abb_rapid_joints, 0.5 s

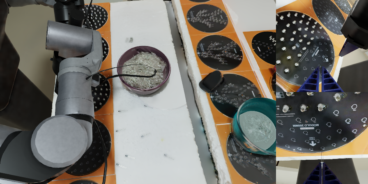R joints -71 -27 74 -108 -88 88 4, 130 -4 42, -37 0 -93, 0 -100 0, 4. L joints 20 23 6 -123 87 86 128, 169 90 60, 9 -89 -44, -67 -38 64, 6. Camera 381 -323 643, 3 45 -89, 100 -7 0
T_ROB_R: MoveAbsJ [-71.0,-26.8,73.9,-107.8,-87.7,87.8,4.4], vmax, fine, tool0;
T_ROB_R: g_MoveTo 4.3;
T_ROB_L: MoveAbsJ [19.8,23.4,6.0,-122.9,87.1,86.1,128.1], vmax, fine, tool0;
T_ROB_L: g_MoveTo 6.3;

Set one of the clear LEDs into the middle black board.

T_ROB_R: MoveAbsJ [-70.8,-26.7,74.1,-107.3,-87.5,87.7,3.9], vmax, fine, tool0;
T_ROB_R: g_MoveTo 0.0;
T_ROB_L: g_MoveTo 6.0;
